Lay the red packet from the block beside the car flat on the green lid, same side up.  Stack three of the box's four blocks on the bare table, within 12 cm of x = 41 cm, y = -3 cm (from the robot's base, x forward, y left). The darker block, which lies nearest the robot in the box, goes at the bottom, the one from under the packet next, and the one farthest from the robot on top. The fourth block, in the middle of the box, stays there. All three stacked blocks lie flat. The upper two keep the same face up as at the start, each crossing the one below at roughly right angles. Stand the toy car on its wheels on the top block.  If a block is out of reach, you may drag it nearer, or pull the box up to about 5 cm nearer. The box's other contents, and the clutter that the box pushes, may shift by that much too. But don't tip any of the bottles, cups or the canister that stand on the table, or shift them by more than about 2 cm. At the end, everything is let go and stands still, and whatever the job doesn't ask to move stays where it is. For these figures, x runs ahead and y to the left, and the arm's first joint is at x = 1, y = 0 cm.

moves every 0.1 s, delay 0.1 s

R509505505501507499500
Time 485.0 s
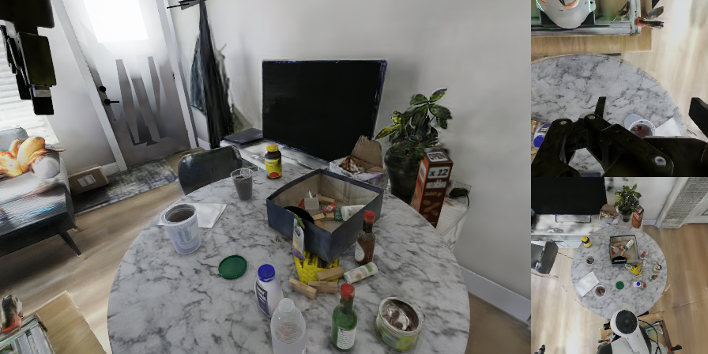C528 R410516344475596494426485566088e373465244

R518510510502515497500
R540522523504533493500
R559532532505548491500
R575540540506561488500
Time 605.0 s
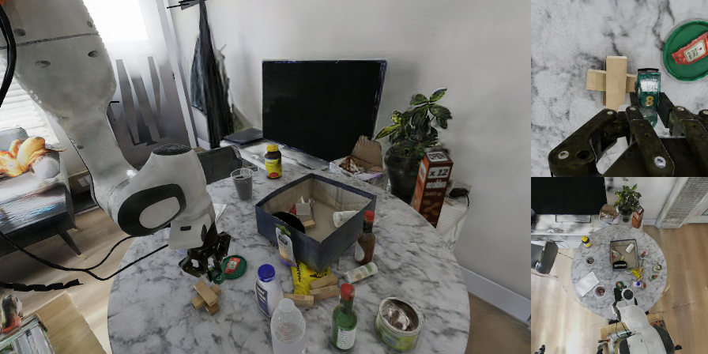C528 R458627357503600503570495571026e422464314

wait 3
R493502496
R487505492500501500490
R482509489
R479511487
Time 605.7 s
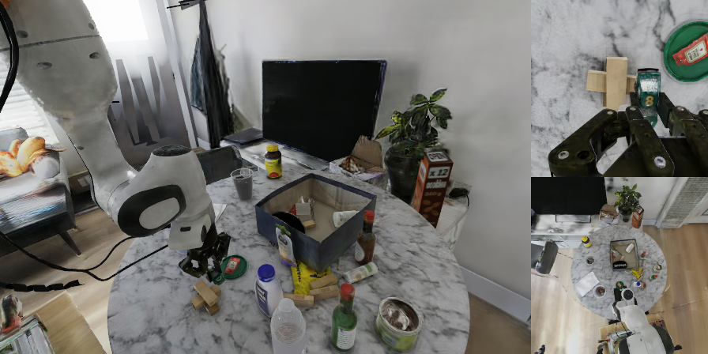C528 R457628357503600503570495571026e422465315

R482514489
R485515493
R489515495
R492514497
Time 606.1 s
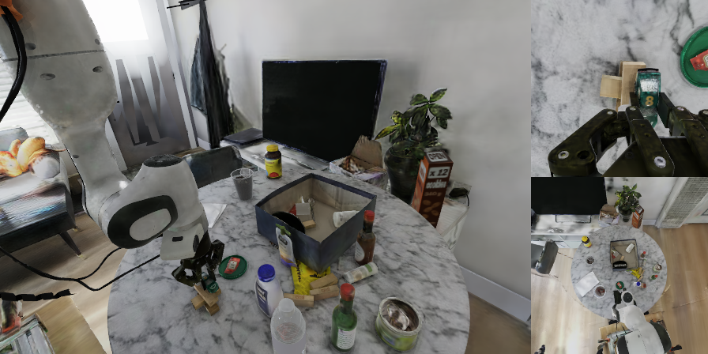C528 R454631354504600503569495572026e423467317

R493509496
R494503496
R495500498
R495499498
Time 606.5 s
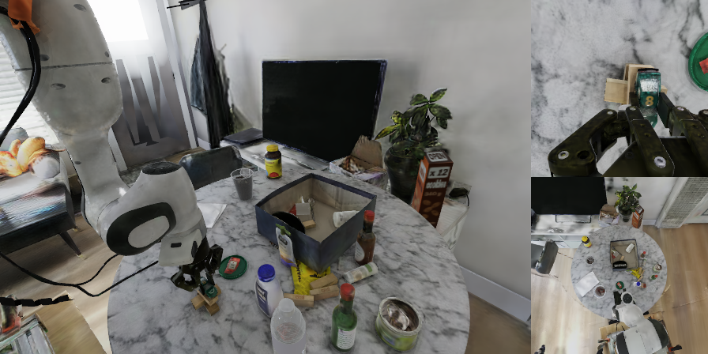C528 R453634353504600503569495572026e424469320

R495499498
R495499498
R495499498
R495499498
R495499497
R496499497
R497499497
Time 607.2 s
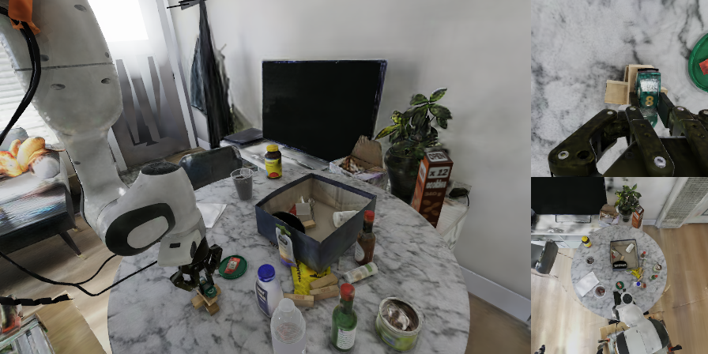C528 R452634354504600503570495572026e425469319

R497499497
R498499497
R498499498
R498499498
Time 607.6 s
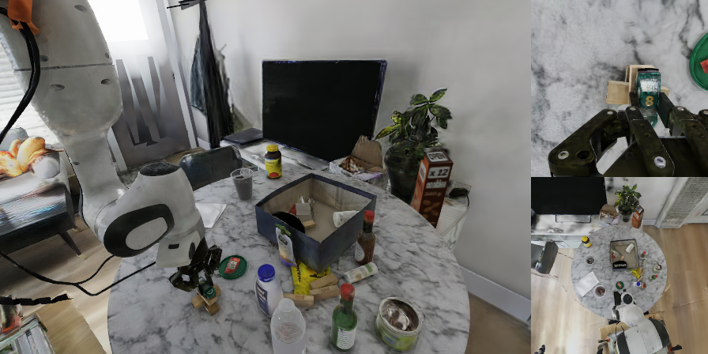C528 R452634353504600504571495571026e425469319

hold
hold
hold
hold
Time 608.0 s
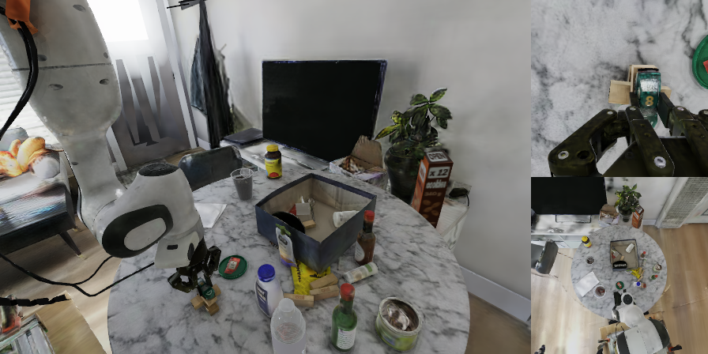C528 R451634353503600503571495571026e425468319

hold
hold
hold
hold
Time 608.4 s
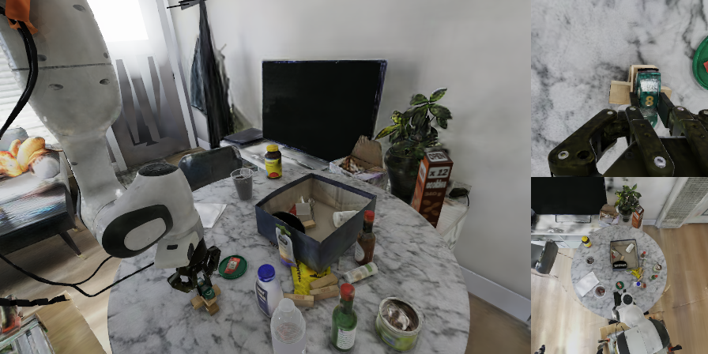C528 R451634353503600503570495571026e425468319

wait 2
R502499501500500501516
R502499501500500500516
R502499501500501500516
R501500502500500500509
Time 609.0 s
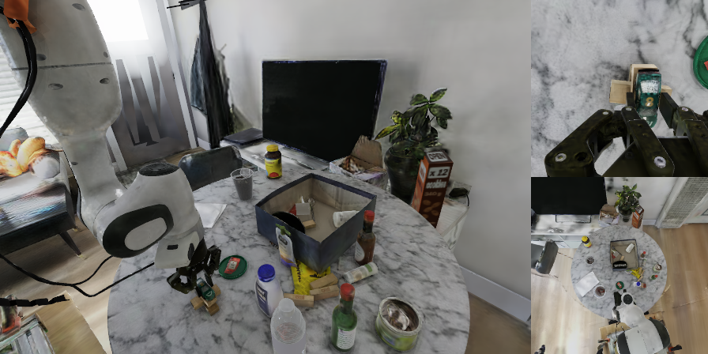C528 R451634352503600503570496571038e425468319

hold
hold
hold
hold
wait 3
